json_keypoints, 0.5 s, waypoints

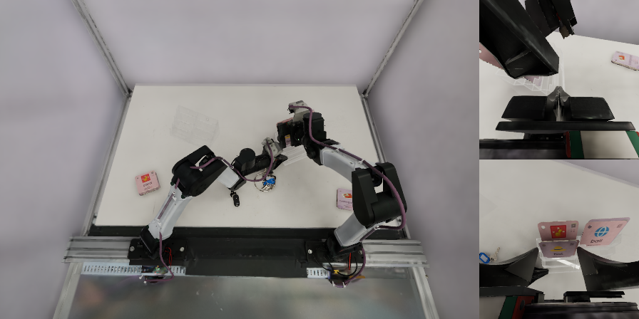R 425 -168 103, 78 33 -53, 39 -92 0, 85. L 354 -153 41, 42 -90 -7, -91 -42 -2, 0. Camera -179 11 941, 50 2 -87, 2 -100 -1
{"right": {"points": [331.7, -206.7, 167.3, 405.1, -119.2, 103.1, 445.8, -216.0, 103.6]}, "left": {"points": [303.7, -44.7, 49.6, 345.3, -157.4, 40.9, 363.4, -148.9, 41.4]}}

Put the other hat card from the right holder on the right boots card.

{"right": {"points": [338.8, -204.0, 173.2, 413.9, -116.5, 111.1, 454.1, -213.5, 111.8]}, "left": {"points": [301.0, -42.5, 40.5, 342.6, -154.3, 23.9, 360.7, -145.7, 23.9]}}
